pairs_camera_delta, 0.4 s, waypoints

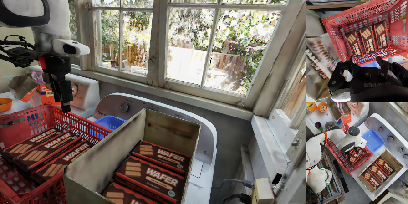R -294 17 486, -11 92 37, -68 -34 65, 88. Camera 482, 11 -92 -38

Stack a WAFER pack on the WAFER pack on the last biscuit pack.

position x=-70 y=+75 z=+57 rotation rx=+2.6 ry=-16.0 rz=-6.4 grip=+1
